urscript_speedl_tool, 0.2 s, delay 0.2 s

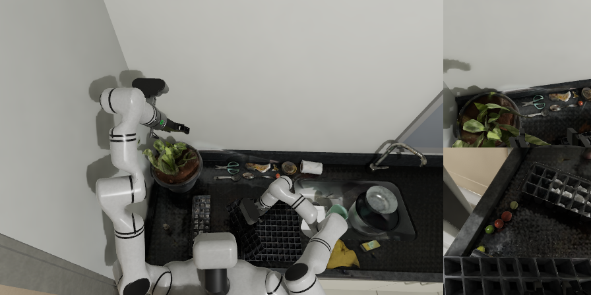R 106 1172 370, -35 92 -15, -42 -1 91, 30. L -151 722 557, 22 88 42, 97 -14 -22, 62. Camera 1283, 0 83 56, 100 0 0

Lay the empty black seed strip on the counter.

speedl(in_tool([0.037, 0.087, 0.020, -0.23, -0.03, 0.61]), a=5) # right
rq_move(204) # right
speedl(in_tool([0.001, 0.124, 0.032, -0.17, 0.08, 0.42]), a=5) # left
rq_move(0) # left
